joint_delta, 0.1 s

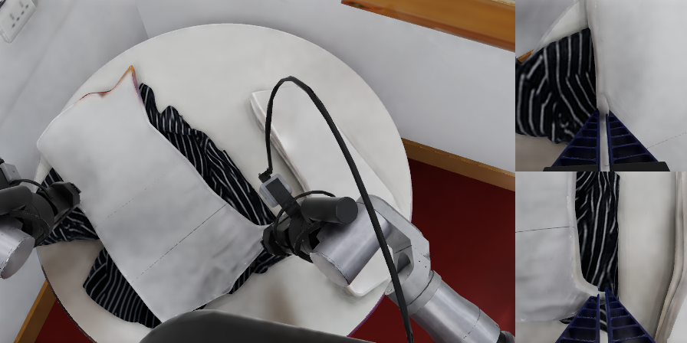R joints -36 -31 48 -102 -43 66 -80, 349 0 46, 23 46 -85, 76 -64 -14, 10. L joints 13 52 -1 -113 37 58 18, 324 399 44, 47 6 -88, 72 -60 35, 10. Camera 143 -7 906, 34 6 -94, 18 -98 0

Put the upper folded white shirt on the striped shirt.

R501502502501501502500490 L499498499503500500501490
